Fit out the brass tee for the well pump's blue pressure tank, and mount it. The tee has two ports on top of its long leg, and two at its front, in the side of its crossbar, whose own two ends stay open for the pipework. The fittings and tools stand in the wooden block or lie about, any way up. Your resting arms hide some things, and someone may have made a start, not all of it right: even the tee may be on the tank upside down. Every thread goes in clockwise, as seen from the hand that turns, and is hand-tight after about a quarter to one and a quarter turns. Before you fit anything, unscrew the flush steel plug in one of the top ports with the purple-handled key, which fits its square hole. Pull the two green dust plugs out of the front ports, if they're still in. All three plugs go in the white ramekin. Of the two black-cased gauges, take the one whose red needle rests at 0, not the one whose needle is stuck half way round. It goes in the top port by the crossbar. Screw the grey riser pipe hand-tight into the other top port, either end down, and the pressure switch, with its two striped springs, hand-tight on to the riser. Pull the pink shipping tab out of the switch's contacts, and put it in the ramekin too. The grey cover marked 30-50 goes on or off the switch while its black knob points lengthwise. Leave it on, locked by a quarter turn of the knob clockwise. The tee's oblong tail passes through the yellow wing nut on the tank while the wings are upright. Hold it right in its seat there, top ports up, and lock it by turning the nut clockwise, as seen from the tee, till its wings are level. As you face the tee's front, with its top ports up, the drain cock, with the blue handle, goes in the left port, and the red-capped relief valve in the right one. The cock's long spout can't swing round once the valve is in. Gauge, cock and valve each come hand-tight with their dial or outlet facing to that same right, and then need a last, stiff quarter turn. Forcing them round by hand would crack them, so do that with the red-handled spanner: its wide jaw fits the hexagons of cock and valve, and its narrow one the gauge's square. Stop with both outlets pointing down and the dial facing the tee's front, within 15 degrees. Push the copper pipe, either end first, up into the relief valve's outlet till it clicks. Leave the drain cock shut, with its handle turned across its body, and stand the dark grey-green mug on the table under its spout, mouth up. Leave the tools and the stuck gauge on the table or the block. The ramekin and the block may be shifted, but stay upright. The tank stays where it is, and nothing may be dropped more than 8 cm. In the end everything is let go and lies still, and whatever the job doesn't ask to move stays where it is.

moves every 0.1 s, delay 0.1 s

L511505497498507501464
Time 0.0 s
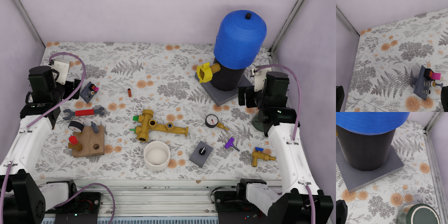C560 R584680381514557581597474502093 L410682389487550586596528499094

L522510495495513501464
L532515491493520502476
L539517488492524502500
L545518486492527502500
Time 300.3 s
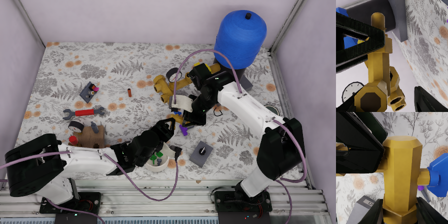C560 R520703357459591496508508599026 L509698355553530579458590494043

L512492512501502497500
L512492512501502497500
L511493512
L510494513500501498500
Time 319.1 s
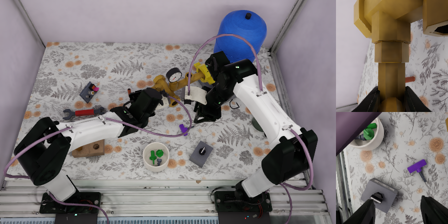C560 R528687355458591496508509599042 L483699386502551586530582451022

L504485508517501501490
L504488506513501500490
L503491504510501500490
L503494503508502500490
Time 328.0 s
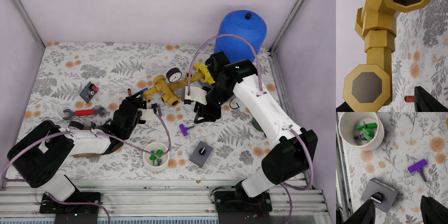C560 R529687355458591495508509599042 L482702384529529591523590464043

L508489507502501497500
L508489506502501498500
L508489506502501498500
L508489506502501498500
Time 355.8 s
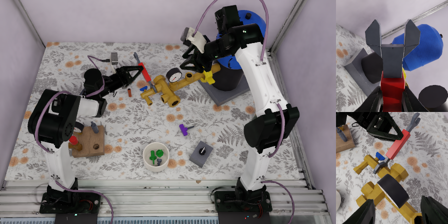C560 R516661392427566520524497597042 L480689407583494556521411460019

L501503499
L501503500
L500503500
L500502500
L500502500
L500502500
L500502500
L501500498505500505490
L502499497511500510490
L504492493517500513490
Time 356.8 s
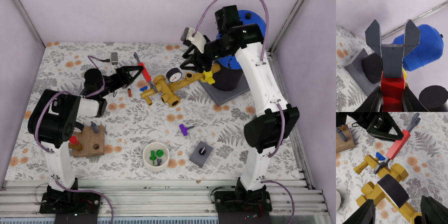C560 R516661392427566520524497597042 L480689407583494556522412459019

L505488491520500514490
L505490491519500513490
L504493492517499512490
L503495493515499511490
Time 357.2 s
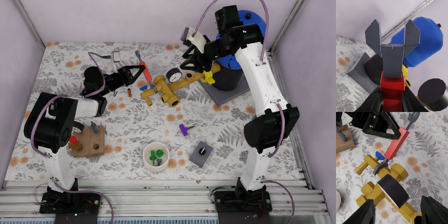C560 R516661392427566520524497597042 L481684405583494555531423445019

L503495493514499510490
L503496493514500510490
L503496493514500510490
L504496492515500510490
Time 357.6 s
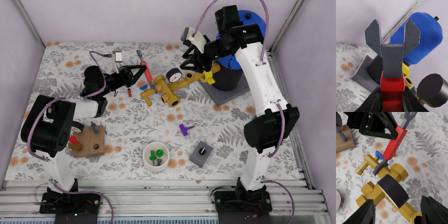C560 R516661392427566520524497597042 L483682403584495554537432437019

L503496492516500511490
L503496492516499511490
L504496491517500511490
L504496490518500511490
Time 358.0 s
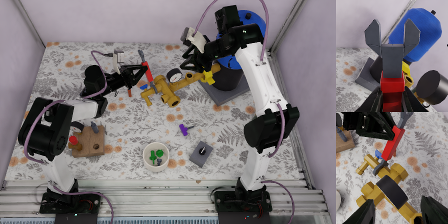C560 R516661392427566520524497597042 L484679402584495554542441431019

L504496490519500511490
L505497490519500512490
L505497490519500512490
L505497490519500512490
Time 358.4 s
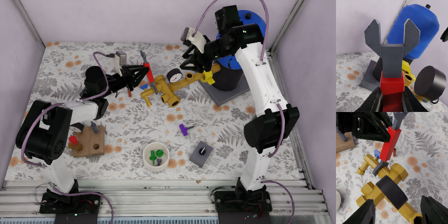C560 R516661392427566520524497597042 L485677399584495554546453424019

L505498490519500512490
L505498490519500512490
L505499490518500512490
L504499490518500512490
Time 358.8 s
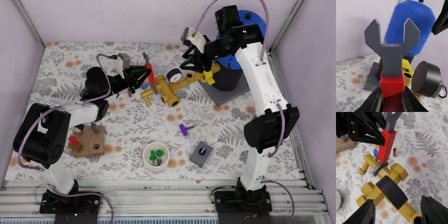C560 R516661392427566520524497597042 L487676397585496553549467419019

L504499490519500512490
L504500490519500511490
L504501490518500511490
L504501490518499511490
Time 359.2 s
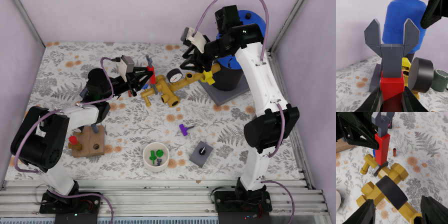C560 R516661392427566520524497597042 L489675394585496552551481416019

L504501490518499511490
L504501490518499512490
L504502491518500512490
L504502491518500512490
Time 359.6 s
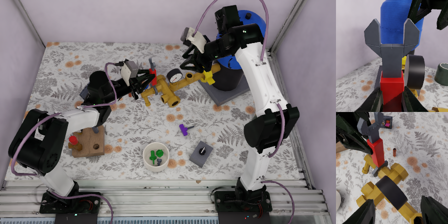C560 R516661392427566520524497597042 L491674391585496552552496415019

L504502491518500511490
L504503491518499511490
L503503491518499511490
L503503491518499511490
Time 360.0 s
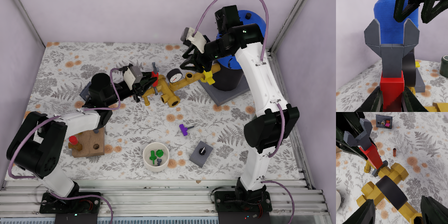C560 R516661392427566520524497597042 L493674388586497551551510415019

L503503491518499511490
L503504492518499511490
L503504492518499511490
L503504492518499511490
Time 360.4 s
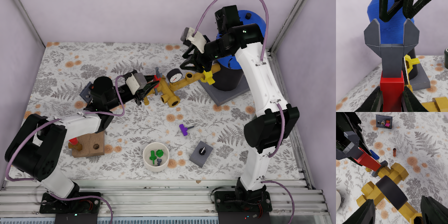C560 R516661392427566520524497597042 L495675385586497551550525417019

L503504493519499511490
L503505492519499512490
L504505491519499512490
L503505492518499511490
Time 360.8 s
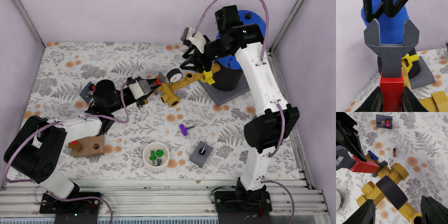C560 R516661392427566520524497597042 L497676382586498551547539421019

L502505493516500510490
L502505494514500508490
L502505494513500508490
L502505493513500507490
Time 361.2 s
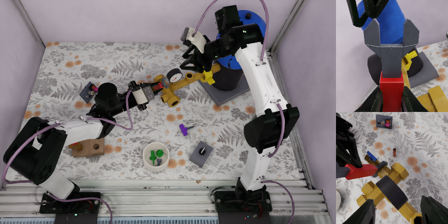C560 R516661392427566520524497597042 L498677379586499550544551426019

L501504495511500506490
L500503496508500505490
L499502498506501504490
L498501499505501503490
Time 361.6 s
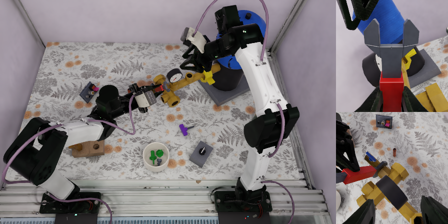C560 R516661392427566520524497597042 L499678378586499550542557429019

L498501499505501503490
L498501499505501503490
L498501499504501502490
L499500499503501501490
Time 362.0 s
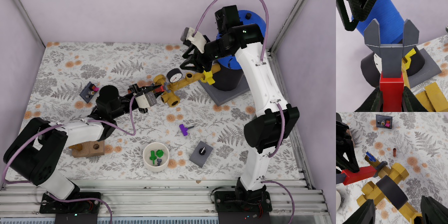C560 R516661392427566520524497597042 L499678378587500550541559430019

hold
hold
hold
hold
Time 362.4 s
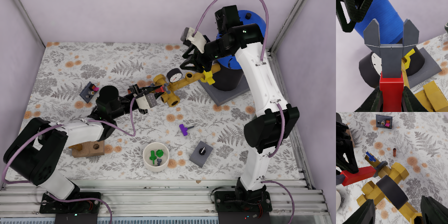C560 R516661392427566520524497597042 L499678377587500549539561431019

L498495501497501496490
L495492502494501493490
L493492504492501490490
L491492507489501488490
L490493509489500488490
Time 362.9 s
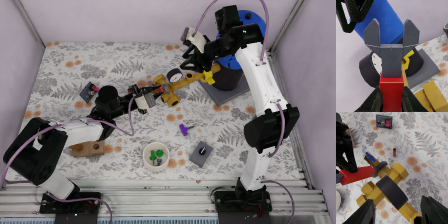C560 R516661392427566520524497597042 L499678377588499548539559430019

L490494512489498489490
L491496513490497491490
L492497513492496493490
L496496511493497493490
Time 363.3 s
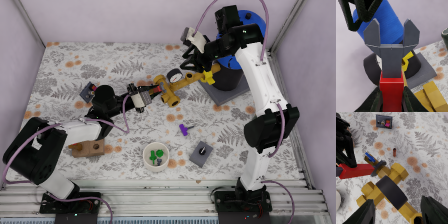C560 R516661392427566520524497597042 L497678377589497546540554426019

L497496510494496494490
L497497511493496494490
L497498511493496494490
L499497509493496495490
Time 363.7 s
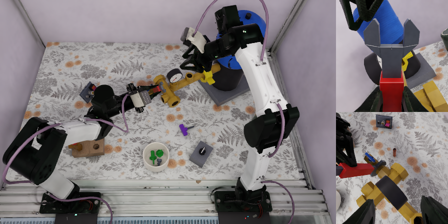C560 R516661392427566520524497597042 L497677377589497546541553426019

L501496507494497496490
L501495505494497496490
L502493504494497497490
L503491502494497497490
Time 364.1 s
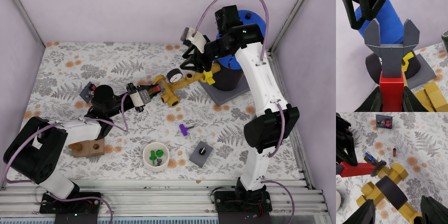C560 R516661392427566520524497597042 L496677378588496546541552425019

L502489502494497497490
L502485501495497497490
L504481499495497497490
L505478498497498496490
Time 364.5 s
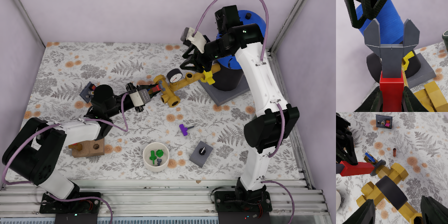C560 R516661392427566520524497597042 L496677378588497548542551425019

L506475496498499495490
L505476498498499495490
L505479499498499495490
L505480500498499496490
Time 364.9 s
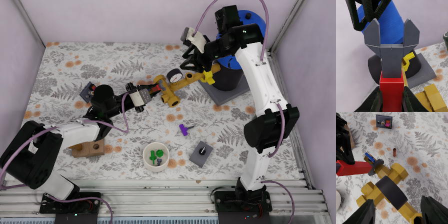C560 R516661392427566520524497597042 L496676377587498549543550425019

L505481500498499496490
L505481500499500496490
L505481500499500495490
L504482500499500496490
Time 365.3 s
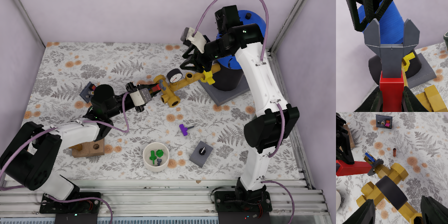C560 R516661392427566520524497597042 L497675377587498549544550425019

L502487501499499497490
L499492501
L498498502
L499502502
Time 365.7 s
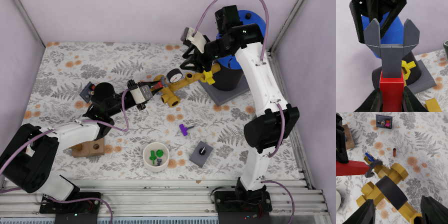C560 R516661392427566520524497597042 L498670376587495548545547424019

L499502502
L499502502
L500502501
L500502501
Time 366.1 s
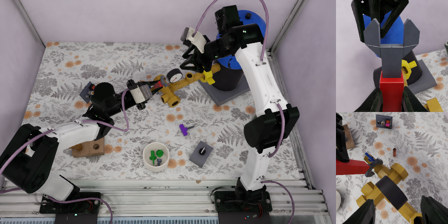C560 R516661392427566520524497597042 L498670376587495549545547424019

L500502501
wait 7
R499495499501502507500 L500502501497498500490
R498491497501504514500 L500501502494495501490
R503494485497507519500 L501499500490492499490
R507489474496509522500 L503494497487490497490
R510485465496510524500 L503490494485488494490
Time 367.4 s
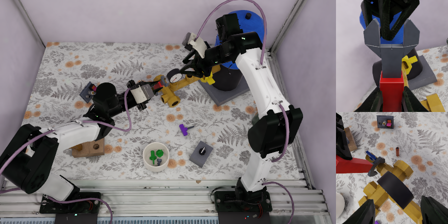C560 R517667390424562519529505596042 L498672377584499554548544425019

R511486462495509525500 L504493492481487493490
R505486474497506520500 L501497495484489494490
R506491476495506520500 L500501497482487494490
R506495474493507520500 L499501497481485493490
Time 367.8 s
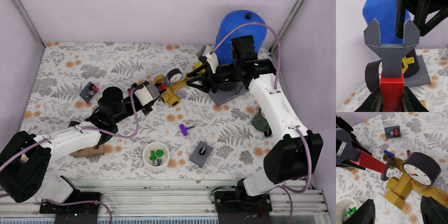C560 R522667379417550524537517591042 L500672375579504561557532424019

R511504464490508522500 L501501494478483492490
R514501459489509523500 L503499492477483491490
R513497460491508523500 L500498493477482490490
R512500461491508523500 L499500494477481491490
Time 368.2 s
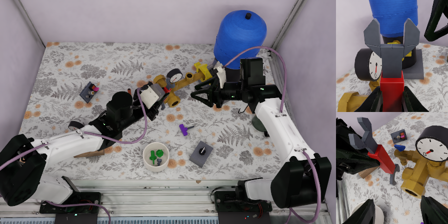C560 R526672368412539528542534584042 L503674372571513569567516428019

R507499473493505518500 L496501496482485493490
R507503473492505517500 L496501496483485493490
R508504472492505516500 L496501495482485492490
R508507475492505513500 L497498495485487493490
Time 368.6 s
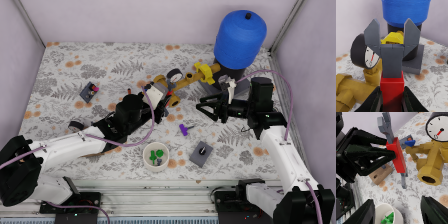C560 R530674359409527533542547578042 L504677371562523575577500436019

R509507471492505514500 L500498492484487492490
R509506471493505515500 L500501492482485492490
R510513471491506515500 L501504490479483492490
R509512472492505514500 L503506489477482492490
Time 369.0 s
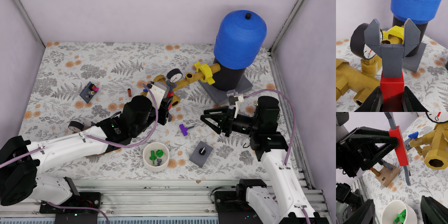C560 R533678350409518538541558570042 L505676368555530578583487446019

R504503484495502510500 L502511490475481493490
R502500492496500507500 L500518491474481495490
R500501498496499504500 L499520490474481496490
R500502499497500503500 L498520489474481496490
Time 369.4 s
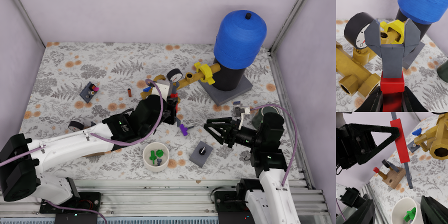C560 R535679344409511541538563567042 L509675365548541578588470462019

R500504500 L499517488475481495490
R500504500 L500515488475481495490
R500503499 L500513489477482496490
L500512491480484496490
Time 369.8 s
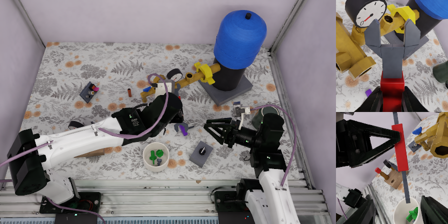C560 R535680344409510541537566566042 L512676362540555573589458483019

L497512492484486498490
L497511494488490499490
L498508495491492500490
L501504496494494499490
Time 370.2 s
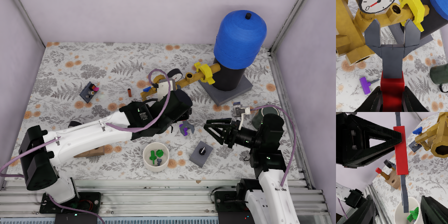C560 R535680344409510541537566566042 L513677361535563570588452499019

L503502497495495499490
L502503496496497500490
L500504497497497501490
L498506497498498502490
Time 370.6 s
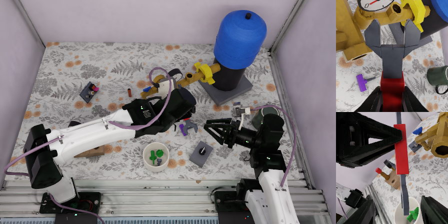C560 R535680344409510541537566566042 L515676361534564569586450504019

L497506497498499502490
L498506497
L498506497
L498505497
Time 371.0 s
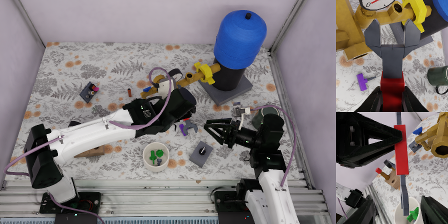C560 R535680344409510541537566566042 L514676361533565568587450505019

L499505498
L499503499
L499502500
hold
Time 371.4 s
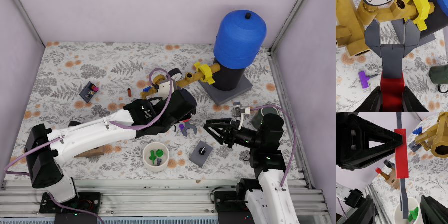C560 R535680344409510541537566566042 L514677360533566568587451506019

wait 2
R499498501502499500500
R499496502504499501500
R498498503504499501500
R498499503504499502500
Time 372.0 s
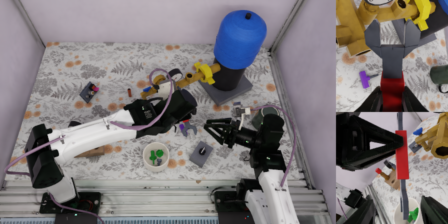C560 R535680344409509541537565567042 L514678360532566567587451506019

R498500503503499502500
R498500503502499503500
R498499503502499503500
R498499502502498503500
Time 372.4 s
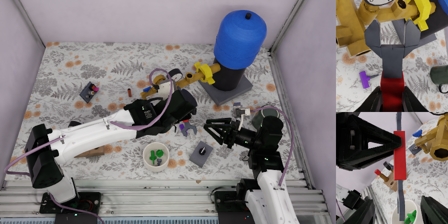C560 R535681345409507541536564568042 L514678360532566568587452506019

R498499502502498503500
R497500501502499503500
R497501501
R497501502
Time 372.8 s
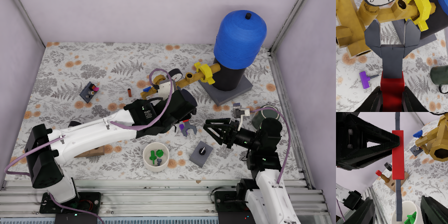C560 R535682345409505541534564569042 L514678360532566568587452506019

R496499503
R494499504
R493499505500501501500
R493498507
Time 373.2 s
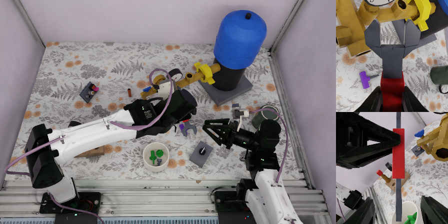C560 R534682345408503539532564570042 L514678360532566568587452506019

R492498509501503501500
R491497512501504501500
R489497513502505501500
R487496515502505501500
